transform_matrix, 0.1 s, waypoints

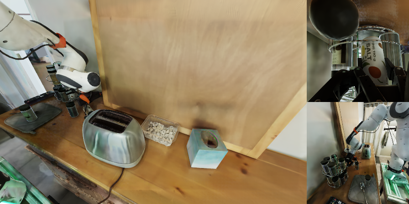R 508 222 88, 9 85 -53, -99 11 0, 41. Camera 107 -561 542, 74 34 -58, 46 -89 7
matrix: -0.058 -0.994 0.092 0.508 -0.522 0.108 0.846 0.222 -0.851 0.001 -0.526 0.088; gripper: 0.041

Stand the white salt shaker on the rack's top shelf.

matrix: -0.049 -0.994 0.099 0.513 -0.430 0.111 0.896 0.213 -0.901 0.001 -0.433 0.090; gripper: 0.002
